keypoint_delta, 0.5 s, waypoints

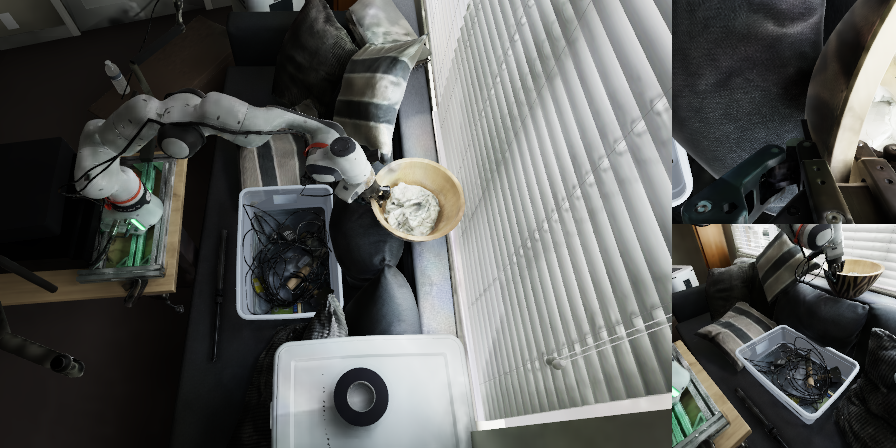R 132 1260 715, 35 94 0, 94 -35 0, 17. Camera 1707, 0 89 45, 100 0 0

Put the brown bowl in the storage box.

R462426478515495501484506501
